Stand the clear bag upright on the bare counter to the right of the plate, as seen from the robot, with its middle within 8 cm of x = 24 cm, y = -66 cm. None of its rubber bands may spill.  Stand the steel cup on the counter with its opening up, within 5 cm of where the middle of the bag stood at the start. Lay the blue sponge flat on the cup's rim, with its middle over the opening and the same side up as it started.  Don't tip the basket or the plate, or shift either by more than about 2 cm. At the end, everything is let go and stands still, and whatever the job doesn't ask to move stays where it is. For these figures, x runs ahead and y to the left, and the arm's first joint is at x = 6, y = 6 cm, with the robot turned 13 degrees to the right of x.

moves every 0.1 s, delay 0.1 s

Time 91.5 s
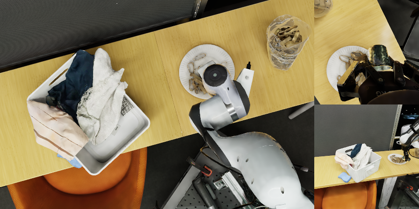C586 R563810282521597493478498403062e572672197

R457496488505497525490
R457495489505497525490
R456495489505497525490
R456496490505497525490
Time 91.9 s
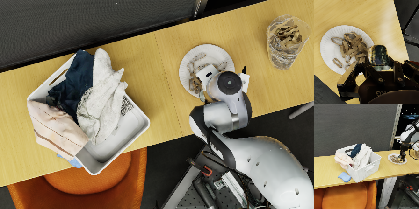C586 R548810281494600499480498402062e577669196

R457496490505497524490
R457497491505497524490
R456499492505497524490
R455503494505497524490
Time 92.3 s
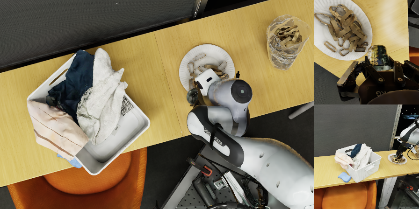C586 R534808280468595504482498402062e585669197

R454507495505497524490
R454513497505498522490
R453517498504498520490
R454522498503499516490
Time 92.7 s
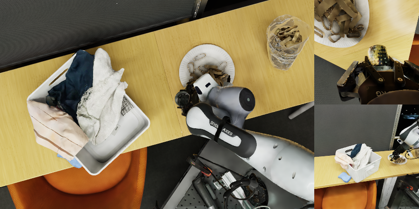C586 R522808278448585508484499401062e594674202

R453525499503499513490
R455529502502499510490
R457532504501499507490
R468530505501500505490
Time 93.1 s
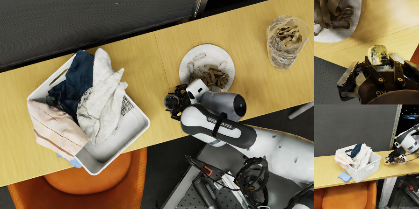C586 R510815276439579509485499401062e600685209

R477527506
R485520506
R490514505
R493509505
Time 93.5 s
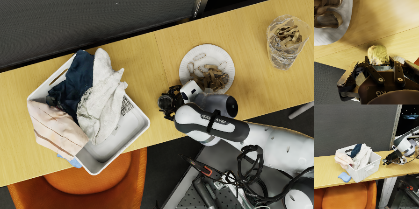C586 R505822276437577509484499401062e599693213

R494506504
R494505503501498500527
R494504502501498499527
R494505501501498499527
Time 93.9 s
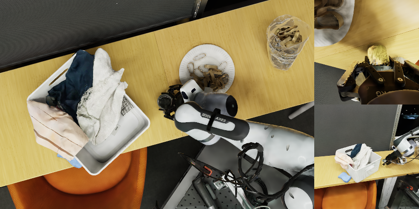C586 R505822277436576510484499401066e599694214

R495505500501498499519
R498501499500499499509
R502496500
R505482500
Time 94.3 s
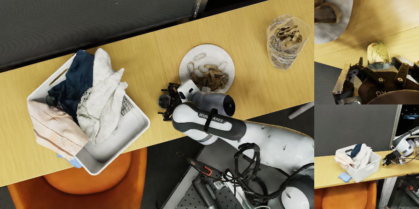C586 R503823277436576509485500401089e598694214

R508469499
R509456496499500497500
R510446491498501496500
R510441483495503492500
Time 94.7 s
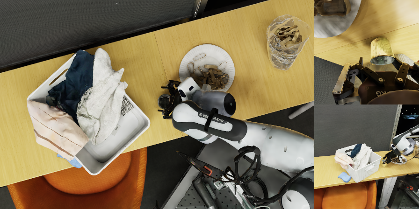C586 R503817280437576511485502401089e597691212

R510441476494504488500
R509443471493506483500
R510445469493507479500
R510446468494508477500
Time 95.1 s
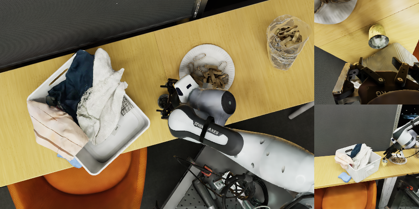C586 R502803278443581510483500401089e590676203

R512445469494508476500
R514447469494509477500
R517451471494509478500
R519463475495509482500
